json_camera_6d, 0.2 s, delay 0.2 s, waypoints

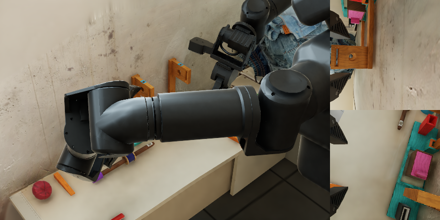R 146 8 1291, -21 82 54, 49 -39 78, 79. L -83 -36 1239, 44 -55 71, -1 -80 -61, 64. Camera 904, 0 -79 -61
{"right": {"position": [0.146, 0.008, 1.291], "rotation": [-0.846, -0.426, 0.320, 0.491, -0.390, 0.779], "gripper": 0.079}, "left": {"position": [-0.083, -0.036, 1.239], "rotation": [-0.900, -0.260, 0.349, -0.005, -0.795, -0.606], "gripper": 0.064}}

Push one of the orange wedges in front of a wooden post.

{"right": {"position": [0.197, 0.024, 1.287], "rotation": [-0.761, -0.429, 0.487, 0.644, -0.409, 0.646], "gripper": 0.060}, "left": {"position": [-0.087, -0.032, 1.233], "rotation": [-0.898, -0.271, 0.346, 0.003, -0.790, -0.613], "gripper": 0.065}}
